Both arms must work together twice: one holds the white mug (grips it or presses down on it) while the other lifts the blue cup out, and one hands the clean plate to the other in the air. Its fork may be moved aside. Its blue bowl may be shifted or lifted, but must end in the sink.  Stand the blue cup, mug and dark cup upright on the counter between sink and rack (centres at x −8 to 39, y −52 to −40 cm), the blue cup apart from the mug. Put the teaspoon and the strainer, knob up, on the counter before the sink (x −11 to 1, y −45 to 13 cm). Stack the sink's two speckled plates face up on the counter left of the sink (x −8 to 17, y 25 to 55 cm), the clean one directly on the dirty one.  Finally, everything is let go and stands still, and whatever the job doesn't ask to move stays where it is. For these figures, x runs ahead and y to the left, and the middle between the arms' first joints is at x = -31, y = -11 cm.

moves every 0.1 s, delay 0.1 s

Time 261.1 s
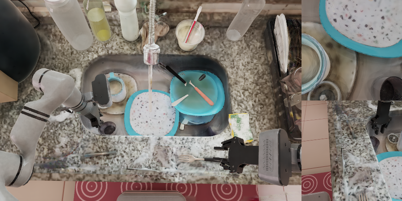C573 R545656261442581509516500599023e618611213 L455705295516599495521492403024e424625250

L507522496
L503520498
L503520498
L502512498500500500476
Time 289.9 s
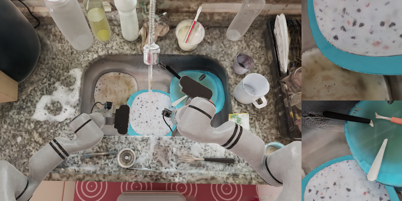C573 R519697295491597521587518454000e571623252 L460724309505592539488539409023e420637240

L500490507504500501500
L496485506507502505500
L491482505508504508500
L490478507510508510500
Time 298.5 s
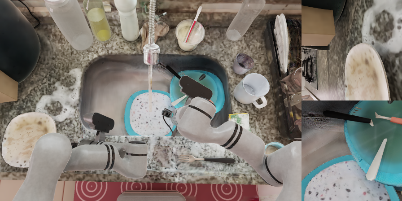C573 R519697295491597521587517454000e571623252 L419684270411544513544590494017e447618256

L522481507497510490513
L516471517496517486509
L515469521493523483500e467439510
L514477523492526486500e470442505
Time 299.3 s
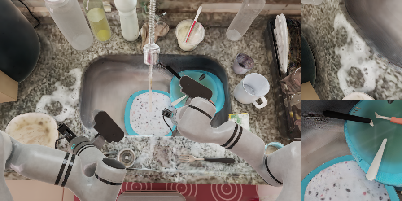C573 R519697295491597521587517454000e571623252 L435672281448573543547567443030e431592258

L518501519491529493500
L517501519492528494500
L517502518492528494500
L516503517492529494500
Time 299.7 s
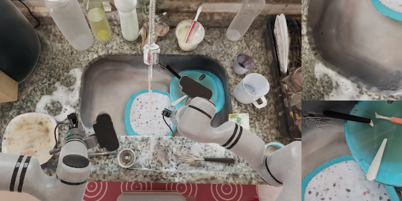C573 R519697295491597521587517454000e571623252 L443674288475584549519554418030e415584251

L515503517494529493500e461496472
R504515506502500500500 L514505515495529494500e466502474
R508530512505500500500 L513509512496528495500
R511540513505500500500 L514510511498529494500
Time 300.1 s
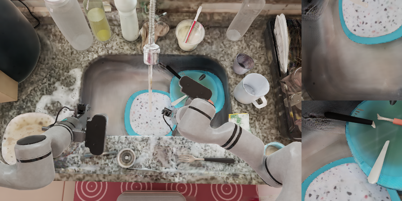C573 R520701297491597523587519455000e571625251 L449676294503589546482545413030e401583241

R509540513505500500500 L514511511500530494500
R506532508503500500500 L512513509502529494500
R502525503 L514514508502529493500
R497517502 L513516506503528493500
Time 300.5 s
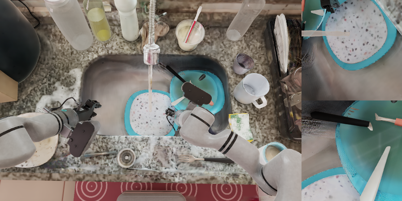C573 R523715302492595529587521456000e572631247 L455680299528588539446548431030e395586236

R494515500 L516517505505529492500
R490512500 L516520503505530492500e496556497
R490511500 L515522501505530492500
R489510500 L517522498504529491500
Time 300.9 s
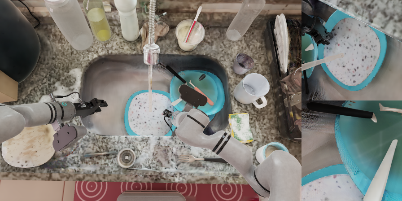C573 R520721302491595529587521456000e568634246 L459687303552581528424558472030e395604236

R489510500 L518521498503529492500
R488510499 L518515499503523493500
R489510499 L519509499502518494500
R494506499 L512504499501509497500
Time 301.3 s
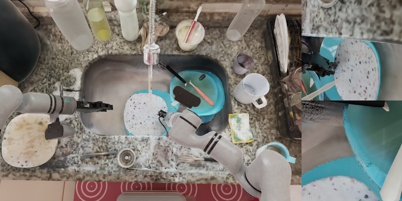C573 R516724303491595529587522456000e564635246 L462694303564576513423564500030e403617241

R498502499 L510499499499503498500
R501502499 L504498500
R502502499 L503499500
R502501498 L504499500
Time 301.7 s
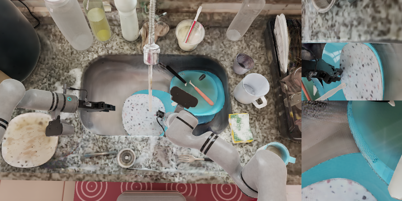C573 R515725303491595529587522456000e562635246 L464695303566575510425566504030e408618244

R502501498 L503500500
R502502499
R502501499
R502501499
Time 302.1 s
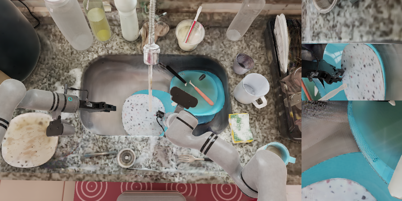C573 R515725303491595529587522456000e562635246 L465695303566574510425566504030e408619244

hold
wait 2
L506512497498499502500
L511524493496497504500
L516531490495498505500
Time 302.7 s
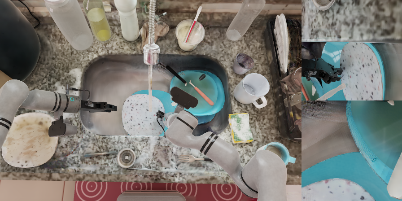C573 R515725302491595529587521456000e562635246 L466698302565576509424565501030e409619245

L515533490495498505500
L515528494497499504500
L514521497
L512517500
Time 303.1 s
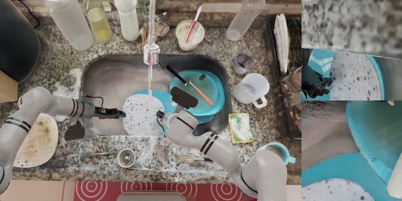C573 R515725302491595529587521456000e562635246 L472709300560580507420560496030e414624246

L511515500
L506509499499500500470
L502503499500500500470
L500500499500500500482
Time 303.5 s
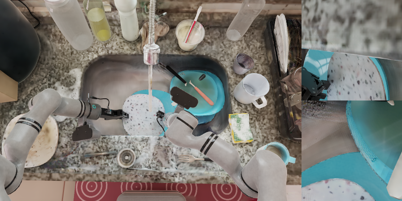C573 R515725302491595529587521456000e562635246 L475714300560580507420560495014e418626247

L499501499500500500493
L499501499500500501493
L499501499500500501493
L499501499
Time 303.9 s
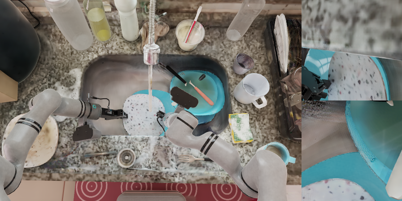C573 R515725302491595529587521456000e562635246 L476713300560580507420560495008e418626247

L498501499
L498501499
L499501499
hold
hold
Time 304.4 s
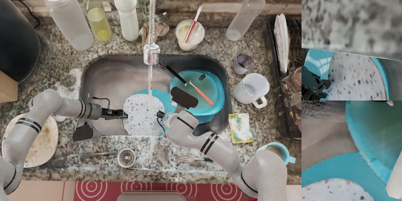C573 R515725302491595529587521456000e563635246 L476713300560580507420560495008e418626247

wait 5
R505485497
R510469494
R518454493500498507524 L496486504
R523445493500496513524 L493471508
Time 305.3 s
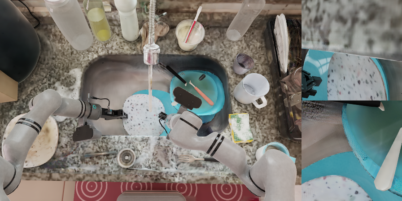C573 R517717299489596527588522457002e569633246 L475713300559580507420560495008e417625247

R533442490499494517519 L493456513501498496494
R532439487499492521500 L494448515502495492495
R526438484502494525500e560495455 L492440513502488487500
R517437480505496528500e548503447 L493434511503484482500
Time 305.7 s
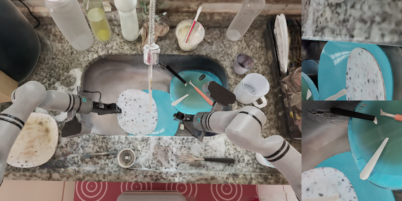C573 R527694293461589523583545467023e594629236 L472697302563577509424564492003e409619244

R502446474507498529500 L491434501504483478500
R491451474510501530500 L491437492504482477500e457508443
R483454473511502530500 L493450471505485478498e463519427
R481456474511503530500 L494463457507488479498
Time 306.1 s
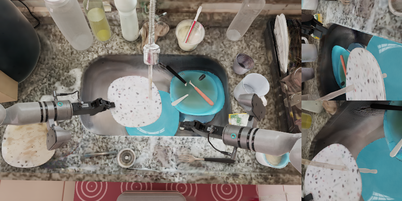C573 R526672282428563529558578478023e607634213 L470672299579555528448584483003e393619226

R483464480509503524500 L495477456505490482498
R488471486507503519500 L497481466504491485498
R494482495505502510500 L499487484502495491498
R499493501501502504500 L499491499500497495498
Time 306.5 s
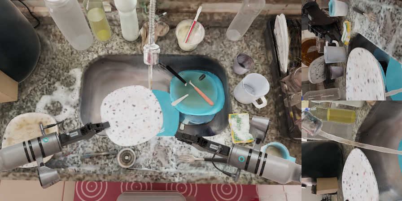C573 R520659273413535536532594487023e603644194 L469665282584536540467593486003e387627200

R500496504 L500491506501498498498
R501497504 L501493504
R501497504 L500493504
R501497504 L499494504
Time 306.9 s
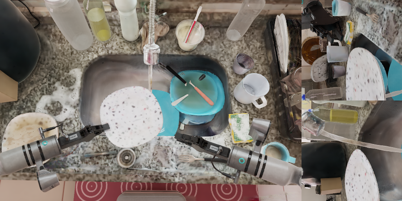C573 R520659273413533537530594486023e602645193 L469664282584535541469594485003e387627197

R500497503 L500495504
R500498501 L500497502
L500498501
hold
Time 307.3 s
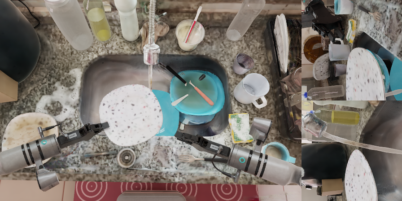C573 R520658274413533537530595487023e601645194 L469663282584534542470594485003e387627197

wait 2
R488506511500498502500
R477513522500496503500
R470512521500496503500
R471509517500497503500
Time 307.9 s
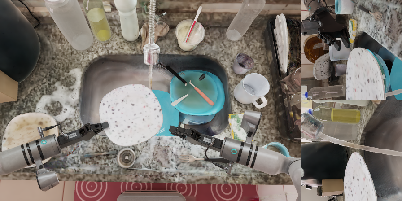C573 R514661279411531535528595488023e598647200 L469663282585533542470594485003e387627197

R475508511
R478506508
R487503503500500500476
R495501500500500500476
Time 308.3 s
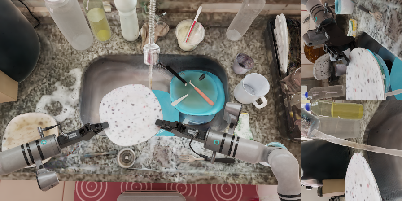C573 R505664284410529533526596488018e593650206 L469663282585533542470594485003e387627197

R499501499500500500487
hold
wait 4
L500499500500500500516
L500499500500500500516
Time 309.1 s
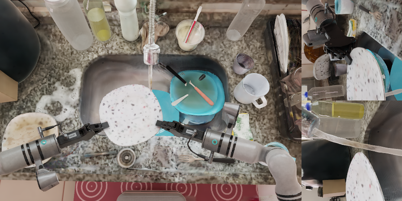C573 R505664284410528534526596488004e593650206 L469663282584534542470594485004e387627197

L486494494500500499513
L472489487
L455485487498497500500
L446482489498495502500
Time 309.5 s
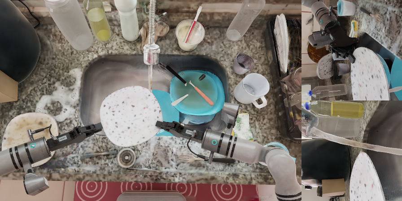C573 R505665283410529533526596488003e593650206 L461659280585532542471595486019e386624193

R484499497500499499497 L440481491498493502500
R467501492499498497497 L439480491498493502500e497484480
R451500487500497497497 L439480492498493502500e498487484
R446500487501497496497 L439480492499493502500
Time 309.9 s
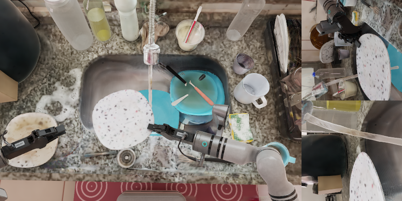C573 R496666281411533531530595486003e590651209 L438649276580534549471594482019e384616185

R444499486501497496497 L441479492499493502500
R444498487502497496497 L443479492498493502500
R452498489502497497497 L455484493498494501500
R461497491502497498497 L465488495499496501500e498494504
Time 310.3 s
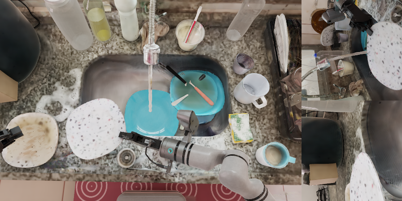C573 R475668275412539528536592487003e582654215 L414641274574536557471593478019e382609183

R479498495 L482495497e499500504
R492498498e499498505 L495499499
R499498501e504497504
R500498502 L499502499
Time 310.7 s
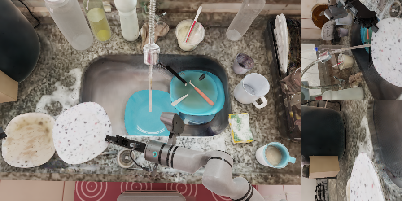C573 R467668273412540526538592489003e576654218 L408638273572537558471593477019e382608185

R500499501 L499502500
hold
hold
hold
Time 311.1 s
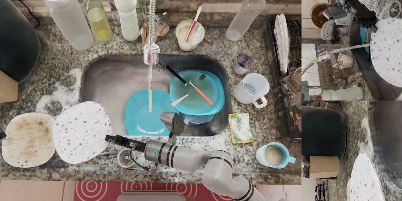C573 R467667273412539527538592489003e576654219 L408638273572537558471593477019e382608185

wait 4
R482501500500497500497
R463502500499495499497
R445500497500492499497
R438500497501491499497e463482539
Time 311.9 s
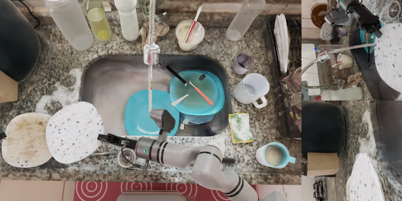C573 R458669274412541522540591489003e570652225 L408638273572537558471593476019e382608185

R436499498500491499497e460476539
R437499497501491498497
R441504496500492499497
R445510494500492499497
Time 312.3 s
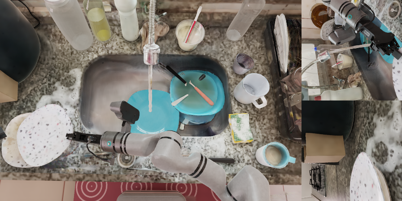C573 R434671274411543513543590494003e554644238 L408638273572537558471593476019e382608185

R464520495499495500497e470478513
R480525496
R494525500
R497517501
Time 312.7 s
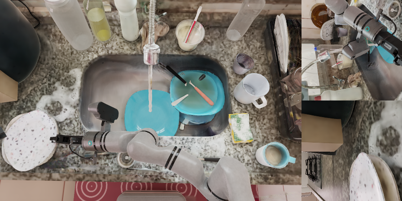C573 R422680273410544507544590497003e542637242 L408638273572537558471593476019e382608185

R500514498499500500514
R502513497499500499514
R501505497500500499511
R500501498
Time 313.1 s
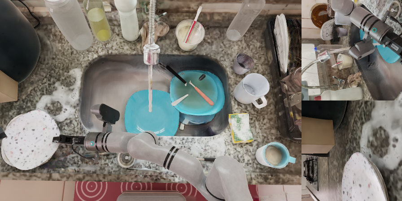C573 R422685273410544508544590496015e541636242 L408638273572537558471593476019e382608185

R505498499
R510497499
R516490500
R518483501
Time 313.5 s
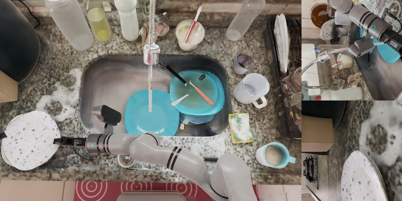C573 R424683272410544507544590496016e545634244 L408638273572537558471593476019e382608185

R523470502501500498500e530458530
R527461502501500496500e529436535
R529450506503499495500
R530447506504499494500
